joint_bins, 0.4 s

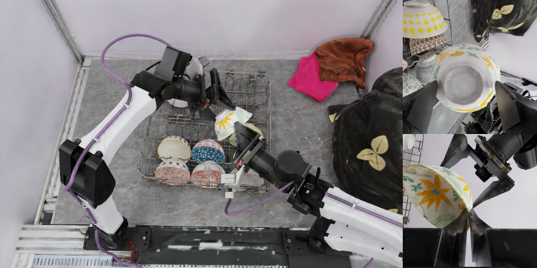R joints 54 54 29 22 6 -104, 247 -49 292, 66 75 -5, -15 20 97, 5. L joints -29 100 95 -42 40 -45, 312 -10 276, 15 -82 -56, -8 -57 82, 78. Camera -143 26 978, 48 2 -88, 2 -100 -2

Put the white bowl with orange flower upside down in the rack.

128 128 128 128 129 129 0 128 129 128 128 128 129 197
